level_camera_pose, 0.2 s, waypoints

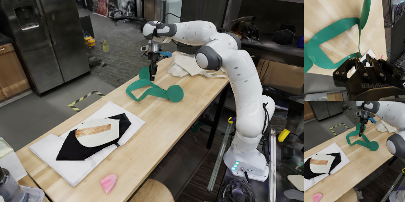R 5 685 1068, -8 86 -50, 20 -48 -85, 35. Camera 838, 0 63 78, 100 -1 0
R501671517492586450520452415035

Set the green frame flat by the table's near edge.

R505674520499587451518452414035
